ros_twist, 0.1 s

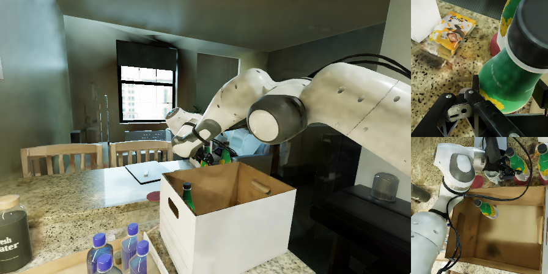R 816 4 225, 21 -61 -76, -94 -34 1, 62. Camera -7 479 549, 86 -48 -19, -48 -87 4

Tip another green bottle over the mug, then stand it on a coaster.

twist: {linear: {x: 0.000, y: 0.000, z: 0.000}, angular: {x: 0.00, y: 0.00, z: 0.00}}
gripper: {position: 0.082}
